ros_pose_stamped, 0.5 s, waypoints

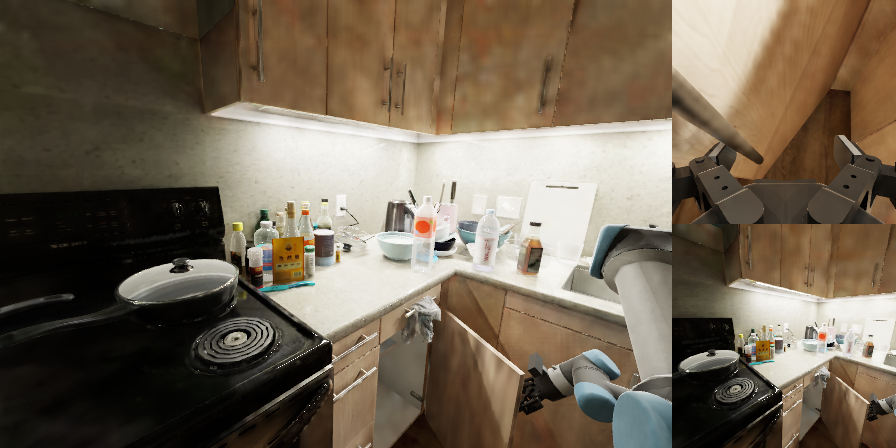R 347 -561 -329, 60 5 -79, 7 -100 -1, 85. Camera 278 398 409, 66 -72 -20, -73 -68 2
pose: {position: {x: 0.3466, y: -0.5612, z: -0.3290}, orientation: {x: -0.947, y: -0.031, z: -0.320, w: 0.017}}
gripper: {position: 0.0850}

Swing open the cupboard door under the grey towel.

pose: {position: {x: 0.3290, y: -0.6119, z: -0.3234}, orientation: {x: -0.941, y: -0.086, z: -0.327, w: 0.033}}
